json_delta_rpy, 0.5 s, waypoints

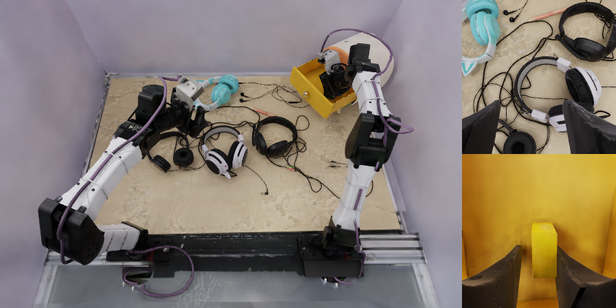R 552 -364 127, 56 23 -79, 55 -82 16, 31. L 348 109 254, 64 -63 -44, -70 -71 0, 63. Camera -161 15 954, 48 0 -88, -1 -100 0

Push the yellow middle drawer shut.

{"right": {"position": {"x": -19.5, "y": 9.1, "z": 100.2}, "rotation": {"roll": 5.0, "pitch": -10.7, "yaw": -4.1}}, "left": {"position": {"x": 0.2, "y": 0.0, "z": -0.7}, "rotation": {"roll": -0.1, "pitch": 0.3, "yaw": 0.0}, "grip": 0.70}}
